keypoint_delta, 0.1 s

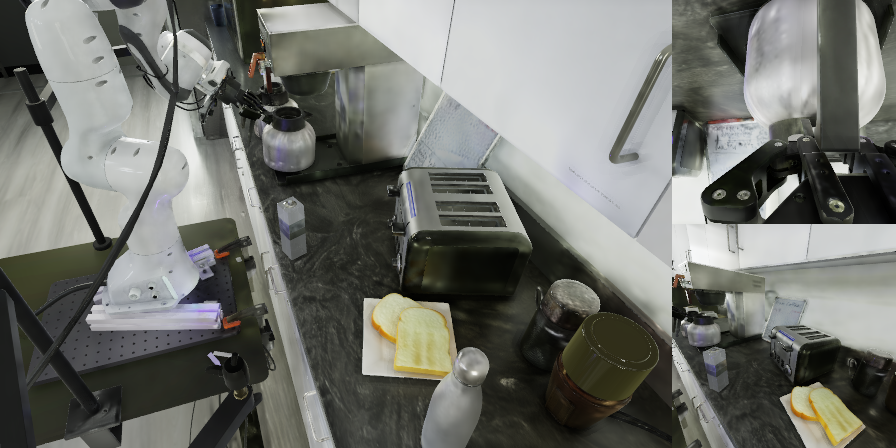R -205 573 1166, 76 65 5, -6 0 100, 24. Camera 737, 0 65 76, 100 0 0

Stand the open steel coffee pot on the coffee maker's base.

R498510500497502517499503480
